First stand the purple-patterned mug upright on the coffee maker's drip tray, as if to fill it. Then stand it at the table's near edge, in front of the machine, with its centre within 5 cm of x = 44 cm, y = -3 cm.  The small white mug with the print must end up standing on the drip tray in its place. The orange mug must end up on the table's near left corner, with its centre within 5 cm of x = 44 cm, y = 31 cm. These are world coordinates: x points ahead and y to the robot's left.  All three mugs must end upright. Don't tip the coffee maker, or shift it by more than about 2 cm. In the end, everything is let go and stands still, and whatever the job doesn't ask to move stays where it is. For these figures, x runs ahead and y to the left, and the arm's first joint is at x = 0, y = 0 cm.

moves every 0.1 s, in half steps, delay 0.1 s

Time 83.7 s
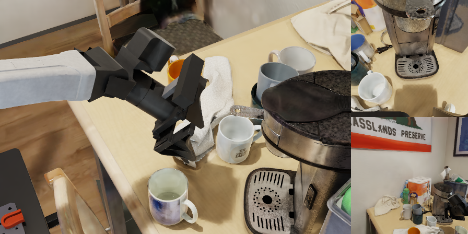C548 R513667383580558486477509403074

R547512548494510489500
R553516555494510489500
R538516542494510491500
R534518530495508493500
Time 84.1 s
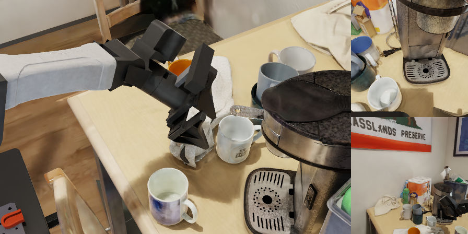C548 R519670392582555483476506403074

R535512522494508491500
R536512522496508491500
R530514519495508493500
R524514518495506495500
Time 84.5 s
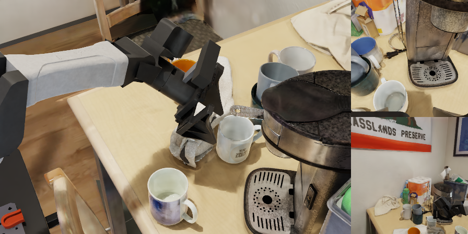C548 R524672397583553481475505403074

R518510511495506495500
R517508505497506494500
R518510501497506496500
R522514498497506496500
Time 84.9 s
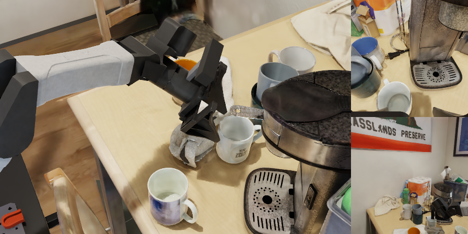C548 R525673399583552480474504403074

R524516498497506496500
R524518496495506497500
R519512494497504496500
R517508493497504496500
